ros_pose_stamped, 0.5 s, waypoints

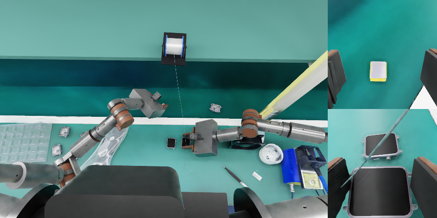R 271 -132 53, 3 75 -67, 99 -11 -8, 49. L 456 -16 70, 40 -56 -72, -75 -65 9, 60. Camera 32 -39 953, 40 1 -92, 2 -100 0
right_pose: {position: {x: 0.2706, y: -0.1323, z: 0.0534}, orientation: {x: -0.690, y: -0.597, z: -0.279, w: 0.300}}
right_gripper: {position: 0.0486}
left_pose: {position: {x: 0.4555, y: -0.0162, z: 0.0698}, orientation: {x: 0.851, y: -0.372, z: 0.319, w: 0.191}}
left_gripper: {position: 0.0598}

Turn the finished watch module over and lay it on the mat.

right_pose: {position: {x: 0.2698, y: -0.1320, z: 0.0281}, orientation: {x: -0.668, y: -0.629, z: -0.286, w: 0.277}}
right_gripper: {position: 0.0380}
left_pose: {position: {x: 0.4639, y: -0.0188, z: 0.0491}, orientation: {x: 0.868, y: -0.389, z: 0.283, w: 0.127}}
left_gripper: {position: 0.0590}
